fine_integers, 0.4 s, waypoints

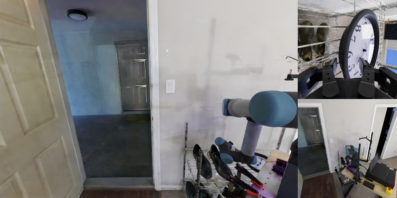R 285 -491 -287, -53 -59 -62, -41 -46 79, 45. Camera 77 637 519, 78 -56 -27, -59 -81 -4
28468,-49075,-28662,21133,-8148,-3931,4511

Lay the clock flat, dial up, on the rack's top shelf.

31279,-46050,-24300,21111,-8160,-3910,4510
